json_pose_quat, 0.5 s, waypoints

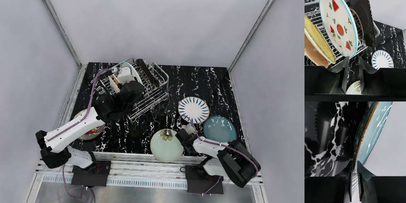R 170 -344 42, 54 -63 -57, 31 -48 82, 5. L 300 63 364, 93 -6 -36, 6 -94 32, 19. Camera -144 -25 994, 51 2 -86, 5 -100 1
{"right": {"position": [0.170, -0.344, 0.042], "rotation": [0.430, 0.841, 0.274, 0.179], "gripper": 0.005}, "left": {"position": [0.300, 0.063, 0.364], "rotation": [0.117, 0.817, 0.118, 0.552], "gripper": 0.019}}

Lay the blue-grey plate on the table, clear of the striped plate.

{"right": {"position": [0.150, -0.366, 0.028], "rotation": [0.471, 0.820, 0.301, 0.124], "gripper": 0.000}}
